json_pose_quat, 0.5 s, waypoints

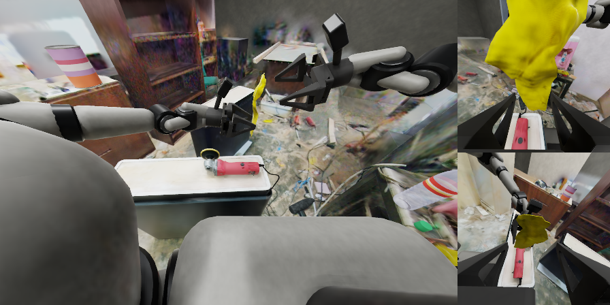R 413 -78 1082, 14 93 -33, 95 -3 30, 88. L 413 -9 983, 0 -99 -13, -100 -1 10, 61. Base. Camera 63 61 1202, 70 -1 -71, 0 -100 1
{"right": {"position": [0.413, -0.078, 1.082], "rotation": [0.303, -0.522, -0.627, -0.493], "gripper": 0.088}, "left": {"position": [0.413, -0.009, 0.983], "rotation": [0.491, 0.556, -0.505, 0.442], "gripper": 0.061}, "base": [0.000, 0.000, 0.000]}

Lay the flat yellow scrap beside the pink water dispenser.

{"right": {"position": [0.413, -0.019, 1.079], "rotation": [0.308, -0.532, -0.623, -0.484], "gripper": 0.090}, "left": {"rotation": [0.490, 0.556, -0.505, 0.442], "gripper": 0.056}}
